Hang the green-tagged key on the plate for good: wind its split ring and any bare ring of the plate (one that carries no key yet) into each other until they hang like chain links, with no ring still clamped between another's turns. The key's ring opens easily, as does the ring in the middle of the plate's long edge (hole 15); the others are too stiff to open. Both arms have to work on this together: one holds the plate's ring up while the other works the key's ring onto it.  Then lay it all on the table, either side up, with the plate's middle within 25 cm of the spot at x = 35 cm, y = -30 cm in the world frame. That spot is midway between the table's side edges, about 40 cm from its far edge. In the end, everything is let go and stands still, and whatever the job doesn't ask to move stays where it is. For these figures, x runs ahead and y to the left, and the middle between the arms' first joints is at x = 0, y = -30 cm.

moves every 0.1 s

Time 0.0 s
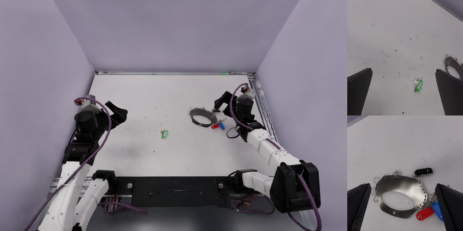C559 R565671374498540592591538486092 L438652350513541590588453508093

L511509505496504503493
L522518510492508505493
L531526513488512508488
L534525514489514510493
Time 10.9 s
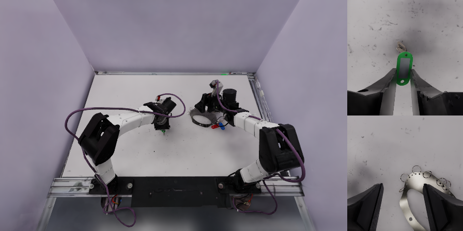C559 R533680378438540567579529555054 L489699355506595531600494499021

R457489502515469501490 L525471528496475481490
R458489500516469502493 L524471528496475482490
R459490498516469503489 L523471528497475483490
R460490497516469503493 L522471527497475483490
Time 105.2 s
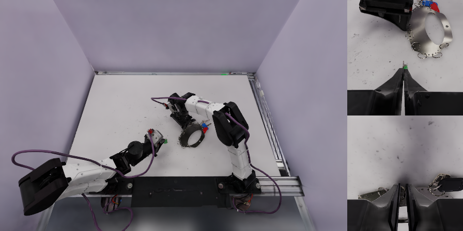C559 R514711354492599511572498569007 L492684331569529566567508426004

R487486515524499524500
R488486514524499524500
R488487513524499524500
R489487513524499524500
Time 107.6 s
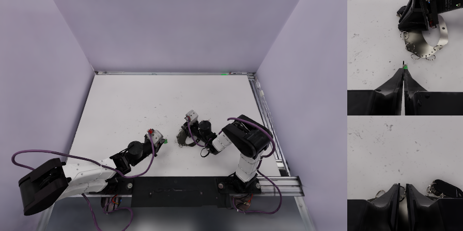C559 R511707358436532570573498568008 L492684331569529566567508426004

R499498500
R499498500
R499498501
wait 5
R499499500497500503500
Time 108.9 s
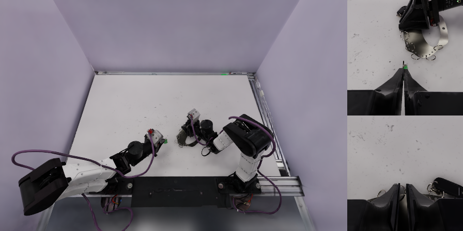C559 R512707357434532567573508568008 L492684331569529566567508426004

R498499494487498510500
R498498494486498510500
R497498493486498510500
R497498495489498508500
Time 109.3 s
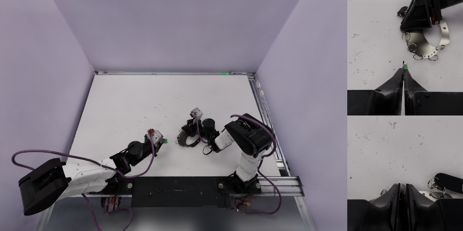C559 R512706356430533563571523566008 L492684331569529566567508426004

R496497496493498505500
R497497498496499502500
R498497499
R498497500
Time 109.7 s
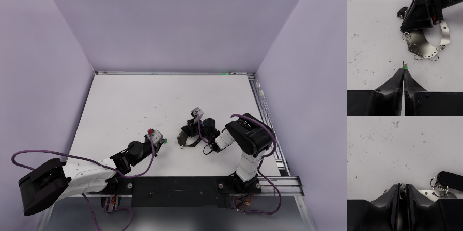C559 R512706355429533562570528566008 L492684331569529566567508426004

R498497500
R498498501
R498498501
R498498501
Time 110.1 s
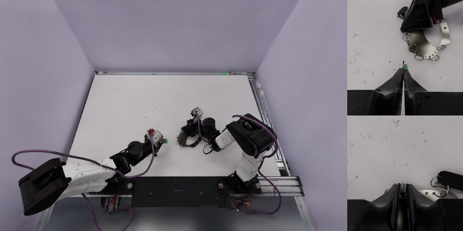C559 R512706355429535561570529565008 L492684331569529566567508426004

R499498501
R500498501
R500498502
R499498501
R499496501
R499495501
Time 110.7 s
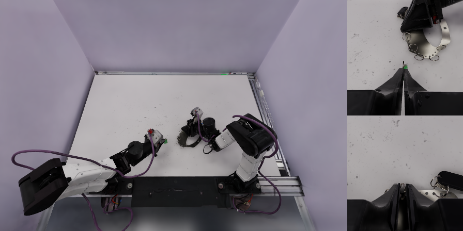C559 R511706355429535561570529565008 L492684331569529566567508426004

R501495500
R502496498
R503498498500500500495
R503501497499500500495
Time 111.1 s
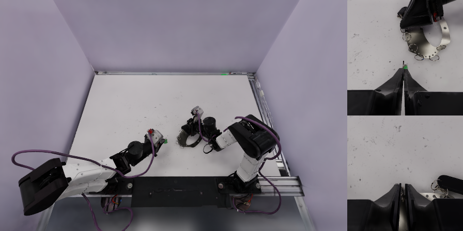C559 R511704355428533562570528566004 L492684331569529566567508426004

R503504496499500500495
R502504496
R502504496
R502504496
R502504496
R502504496
R502504497
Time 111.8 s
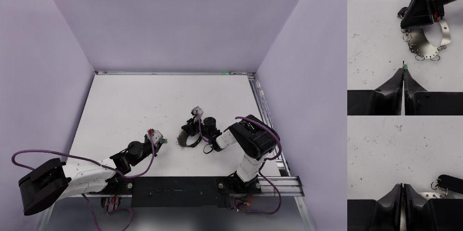C559 R511704355428533561569528566002 L492684331569529566567508426004

R501504498
R501503499
R501503499
R501503499
R501503499
R501503499
R501503499
R501503500
R501503500
R501503500
R501503500
R499503500496498494499
R498504500492496489499
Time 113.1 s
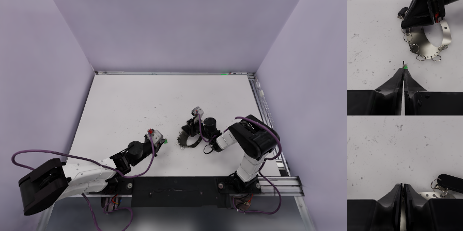C559 R511704355428533561569529566002 L492684331569529566567508426004

R496504501489495484499
R496505500487493480499
R497505498487493478499
R498505496487492478499
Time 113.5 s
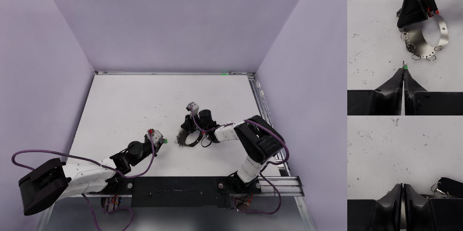C559 R510704357432550553571527566002 L492684331569529566567508426004

R499504493490493483499
R502503492494495488499
R503502492497496492499
R503501493499497494499
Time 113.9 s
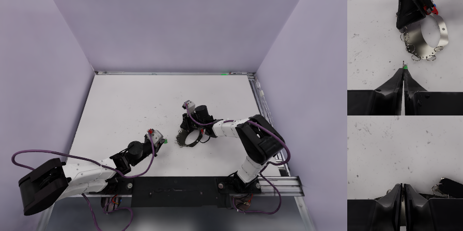C559 R509705357434558547570525566002 L492684331569529566567508426004

R503501493499497494499
R503501494499498495499
R502501495499498495499
R502501497499499497499
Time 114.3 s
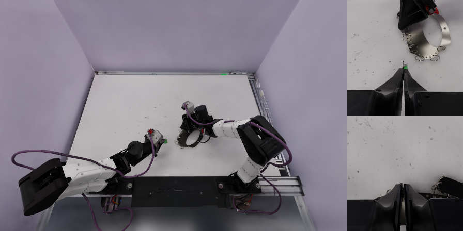C559 R510705355435561546570524568002 L492684331569529566567508426004

R502501499
hold
hold
hold
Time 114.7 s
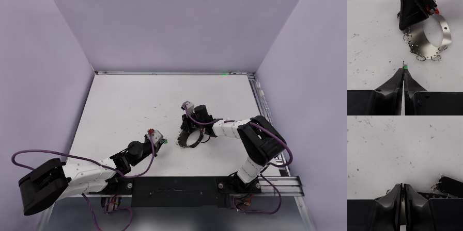C559 R510705355436562545569523568002 L492684331569529566567508426004

hold
R501501501500501500514
R500500501500501500506
R500500501500501500505
R497497502
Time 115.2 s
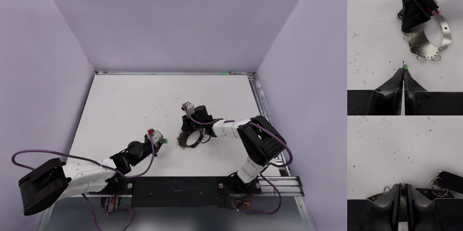C559 R511707354438565544571522567006 L492684331569529566567508426004

R495495504503500503500
R495494504503499503500
R495494504503499503500
R496495504502500503500
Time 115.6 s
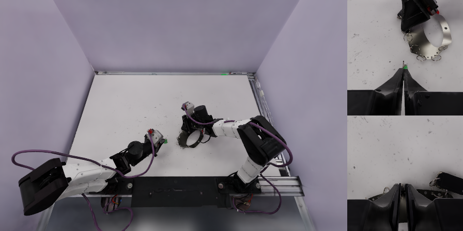C559 R511706354437564545571522567006 L492684331569529566567508426004

R497496503
R498498502
hold
hold
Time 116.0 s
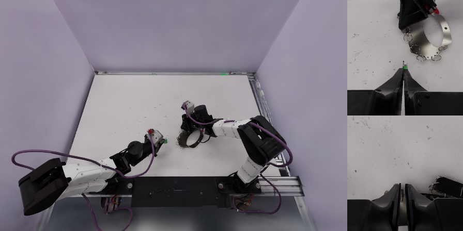C559 R510705355437562546570522568006 L492684331569529566567508426004

R500501498
R500502498
R500502498
R500502498
R500502498
R500502498
R501502498
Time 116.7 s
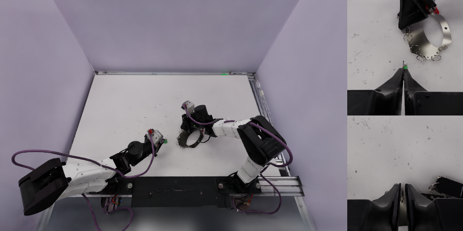C559 R510705355436562546571522567006 L492684331569529566567508426004

R501502498
R502502497
R503502496
R504502495
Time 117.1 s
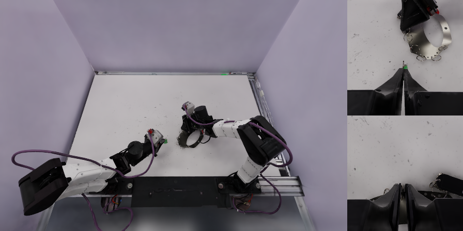C559 R511706354437563545571522567006 L492684331569529566567508426004

R504501495
R503499496
R504497496502500500500
R504498496
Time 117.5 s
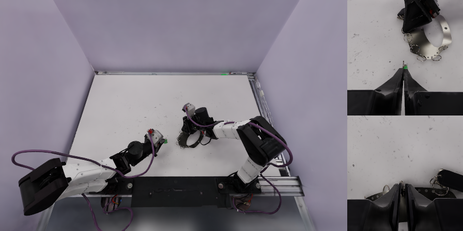C559 R512707353437562546571522567006 L492684331569529566567508426004

R503498497
R502497498
R502497498
R502497498
R502497498
R502498499
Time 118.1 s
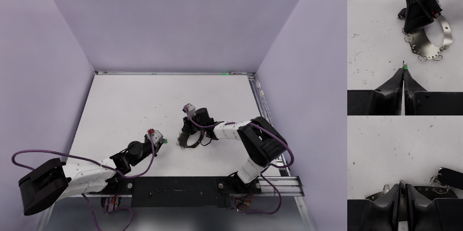C559 R512707352437562546571522567006 L492684331569529566567508426004

R502498500
R501498501
R501498501
hold
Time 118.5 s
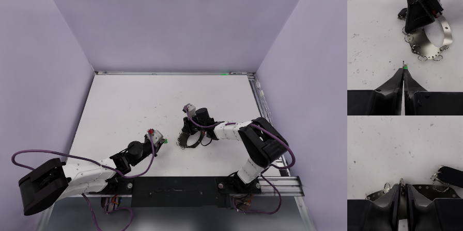C559 R512707352437563545571522567006 L492684331569529566567508426004

hold
hold
hold
R500499501501500500495
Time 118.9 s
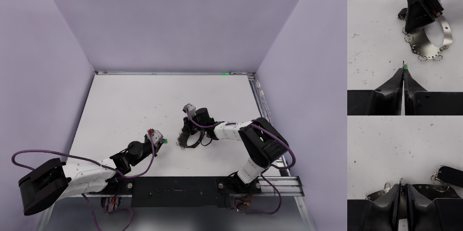C559 R512707352437563545571522567005 L492684331569529566567508426004

R500499501501500500495
hold
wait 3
R499500501495497495498
R499500501490495490498
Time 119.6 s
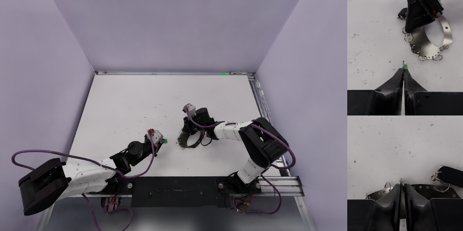C559 R512707352437564544570522568003 L492684331569529566567508426004

R499500501485493485498
R499503501481493482498
R502511495478493480498
R506517488475493478498
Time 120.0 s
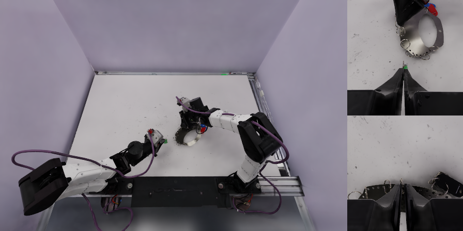C559 R510703356445576533569520569003 L492684331569529566567508426004

R507517484474493477498
R508515484474493477498
R508513484474493477498
R509512483475493477498
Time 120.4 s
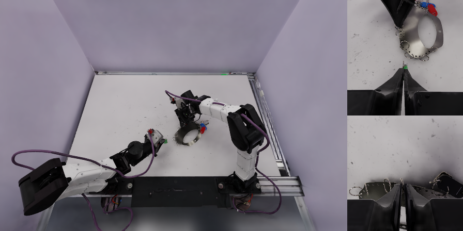C559 R510705356456588517569521569003 L492684331569529566567508426004

R510512482474493477498
R511511480474493477498
R512510480474493477498
R513509479474493476498
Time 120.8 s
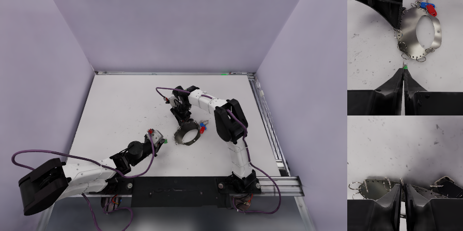C559 R509707357474596496568521570003 L492684331569529566567508426004

R514506478478495481498
R515504477483497486498
R516502476487499490498
R513500482491499493498
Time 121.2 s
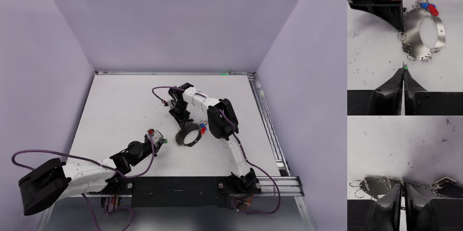C559 R511708355484597485568522570003 L492684331569529566567508426004

R509501487493500495498
R507501489494500496498
R505501490494500496498
R504502493495500497498
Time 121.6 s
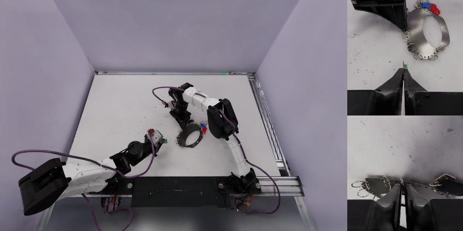C559 R512707352486597481568523569003 L492684331569529566567508426004

R502503495497500498498
R501502497
hold
hold
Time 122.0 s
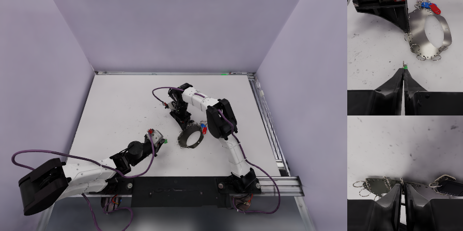C559 R513708352488597479569524569003 L492684331569529566567508426004

hold
hold
R499501500
R499502500
R499502500500500500514
R500502500500500500505
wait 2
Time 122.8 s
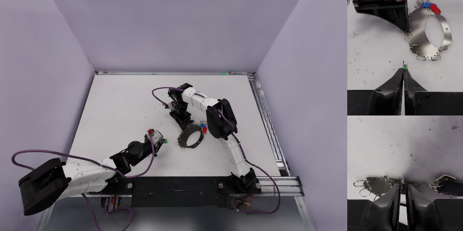C559 R513708351488597479569523569006 L492684331569529566567508426004

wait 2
R500502500
R499501500504500506500
R499499499509501511500
R498496500513500516500
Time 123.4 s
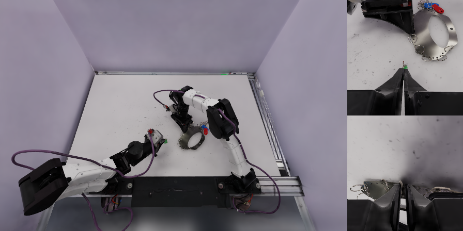C559 R515710347487597478568525569005 L492684331569529566567508426004

R493489510519500521500
R487490517522500524500
R486489519523499525500
R486489520523499526500
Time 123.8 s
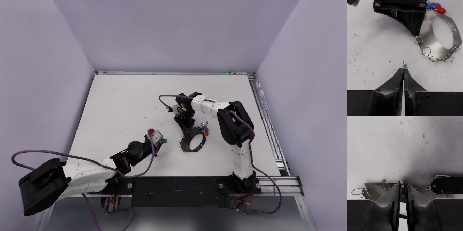C559 R515709345473596491564525572005 L492684331569529566567508426004

R487489521523499526500
R487490521518499521500
R488490520513499515500
R488491520510499510500
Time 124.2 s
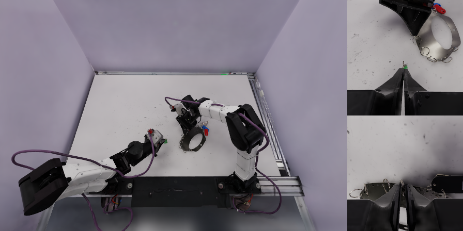C559 R515709346461592501561525575005 L492684331569529566567508426004

R490492516508499508500
R493492512506500506500
R494492510504500506500
R496492509504500505500
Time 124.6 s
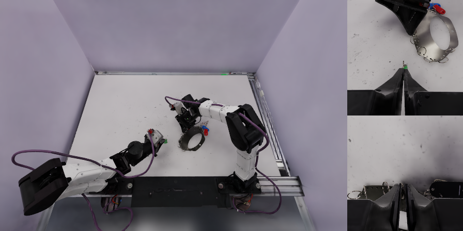C559 R513709349457590505560524576005 L492684331569529566567508426004

R497492507503500504500
R498493504502500503500
R498494502
R499496500
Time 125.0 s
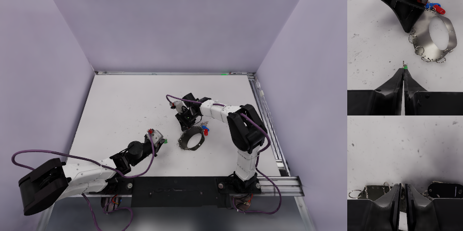C559 R512707350454588507559524577005 L492684331569529566567508426004

hold
hold
hold
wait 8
R500500500
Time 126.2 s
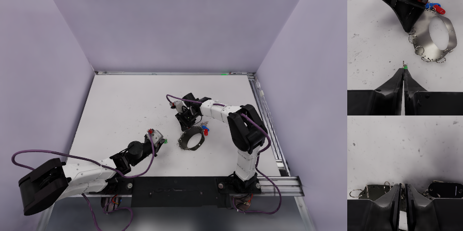C559 R512707350454588507559524577005 L492684331569529566567508426004

R499500502502500501500
R498499503503501503500
R497498504506502506500
R497496505508502508500
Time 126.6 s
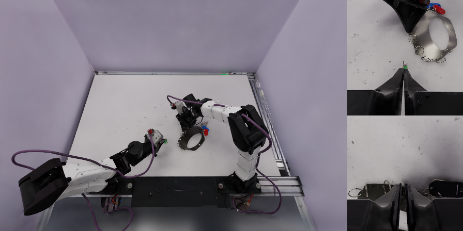C559 R513708349453588508559524577005 L492684331569529566567508426004

R496494506511503512500
R494492508512504514500
R494493508513505515500
R493492508513505515500
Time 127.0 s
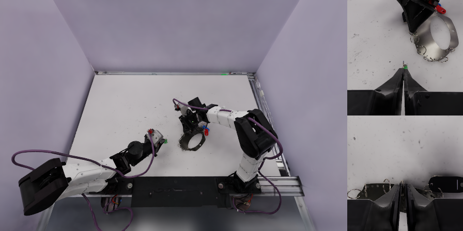C559 R514707348447583515558523578005 L492684331569529566567508426004

R493493509513505516500
R494492509513505516500
R494493509512505516500
R495493508512505516500
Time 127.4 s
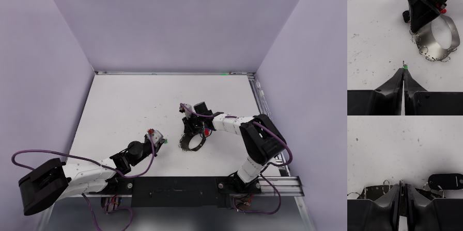C559 R515707348437573526559522578005 L492684331569529566567508426004

R495494506511505514500
R496495505510504513500
R495494506508503510500
R496496506505503507500
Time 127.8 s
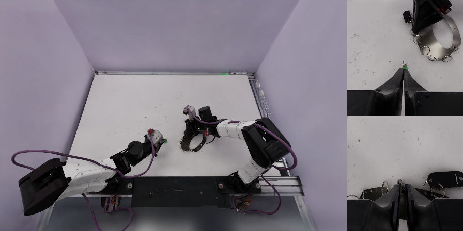C559 R516707347432566533559522578005 L492684331569529566567508426004

R497498504503503505500
R497498503503502504500
R497498503502502504500
R497498503502502503500
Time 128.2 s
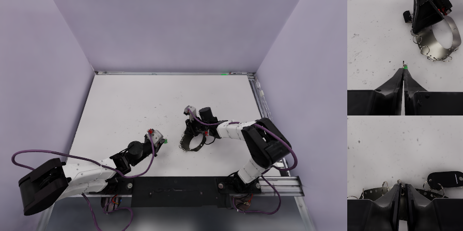C559 R516708347431564534559522577005 L492684331569529566567508426004

R497498503501502503500
R497498503501501503500
R497498503501501502500
R497498503
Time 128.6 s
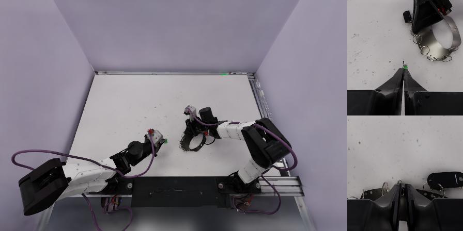C559 R515707348431563535559522577005 L492684331569529566567508426004

R498498503
R499499502
hold
hold
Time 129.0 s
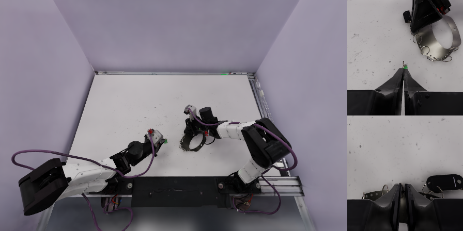C559 R515707348430562536560522577005 L492684331569529566567508426004

hold
hold
R500501499500500500505
R500501499500500500505
hold
